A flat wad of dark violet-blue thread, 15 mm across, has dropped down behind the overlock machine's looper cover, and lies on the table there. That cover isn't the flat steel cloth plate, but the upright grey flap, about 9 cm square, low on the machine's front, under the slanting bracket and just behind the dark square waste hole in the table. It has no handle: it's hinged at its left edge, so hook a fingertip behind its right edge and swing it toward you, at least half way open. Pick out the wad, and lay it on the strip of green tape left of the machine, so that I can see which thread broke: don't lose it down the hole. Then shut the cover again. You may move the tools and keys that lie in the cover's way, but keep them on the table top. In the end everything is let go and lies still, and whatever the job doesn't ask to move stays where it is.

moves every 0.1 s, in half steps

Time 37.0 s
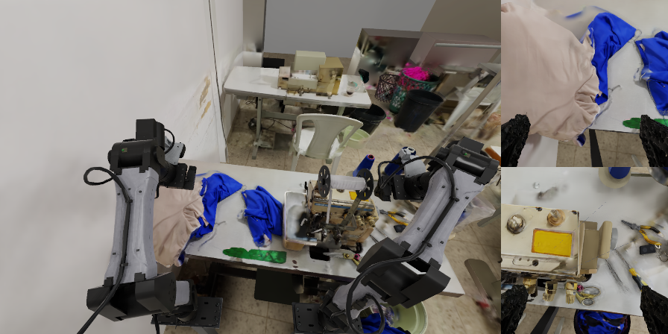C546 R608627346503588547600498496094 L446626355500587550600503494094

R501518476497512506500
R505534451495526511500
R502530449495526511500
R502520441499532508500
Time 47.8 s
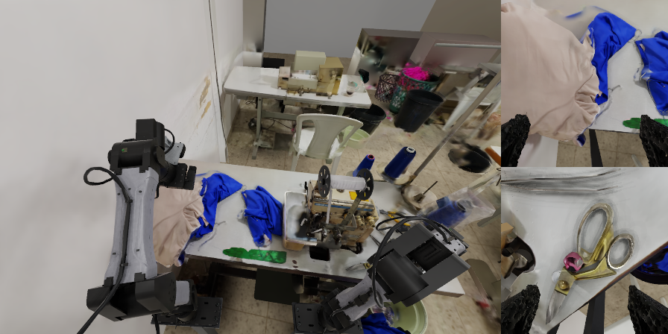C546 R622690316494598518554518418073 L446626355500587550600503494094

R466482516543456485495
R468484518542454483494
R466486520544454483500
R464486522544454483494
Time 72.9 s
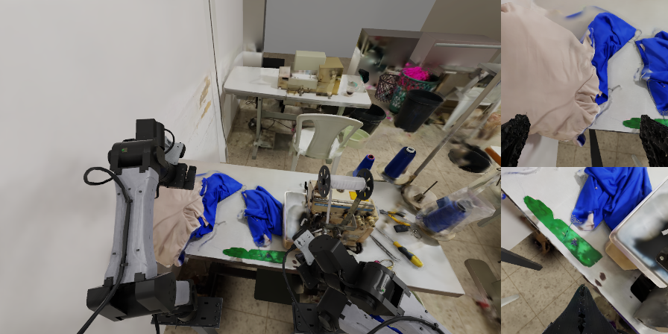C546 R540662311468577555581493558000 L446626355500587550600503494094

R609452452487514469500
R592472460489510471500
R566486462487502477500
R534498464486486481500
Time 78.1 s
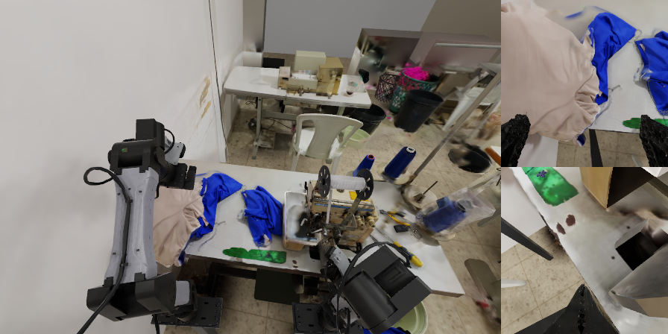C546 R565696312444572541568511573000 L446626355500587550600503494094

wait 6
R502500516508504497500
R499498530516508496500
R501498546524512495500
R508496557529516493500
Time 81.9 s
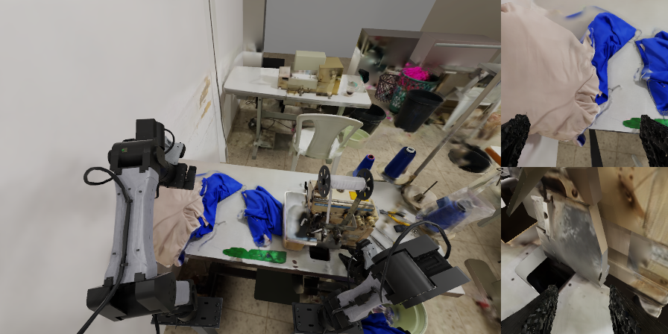C546 R589691327460547579590502544049 L446626355500587550600503494094

R514484462480512486531
R514482460478514486522
R507492471481510494511
R502500482486506500500
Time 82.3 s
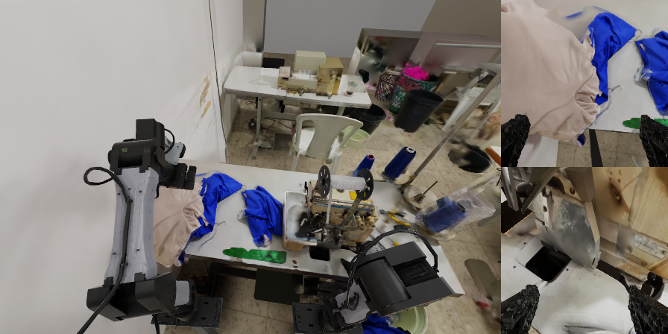C546 R591688322469555578592497539075 L446626355500587550600503494094

R499506490490502503500
R501506492492502503500
R503504494494502501500
R503504494494502501500
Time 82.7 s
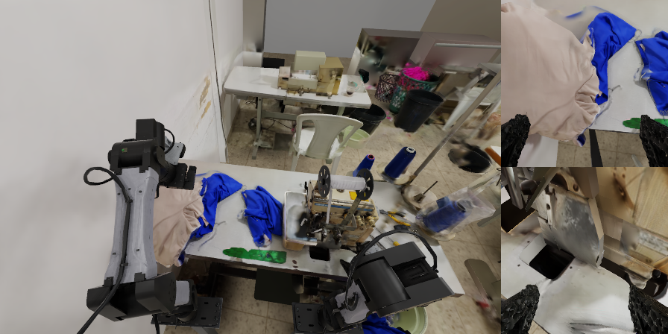C546 R590688322469556577592499539075 L446626355500587550600503494094

R504504496
R504502498
R504500500
R504500500
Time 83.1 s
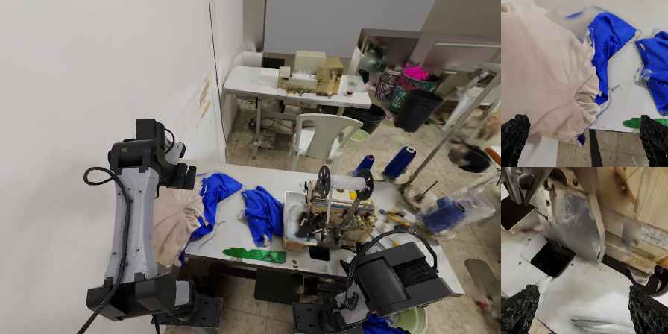C546 R590689321469557576592500538075 L446626355500587550600503494094

R504498502
R504498502
R504498502
R504498502
R504498502
R504498502
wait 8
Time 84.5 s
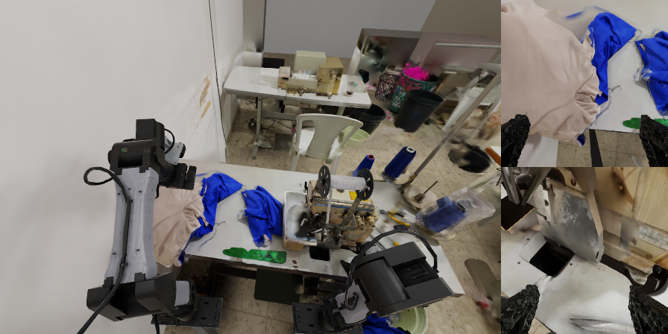C546 R591689321469558576593500538075 L446626355500587550600503494094

hold
hold
hold
hold
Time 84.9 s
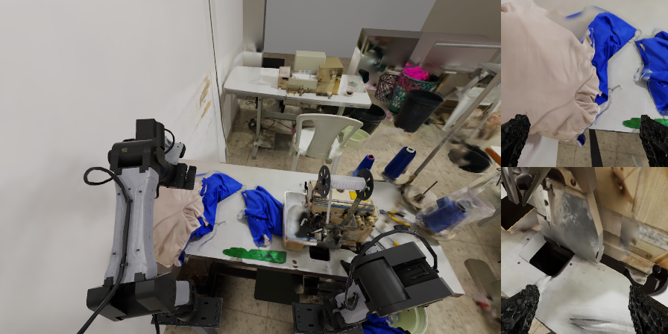C546 R591689321469558576593500538075 L446626355500587550600503494094

done
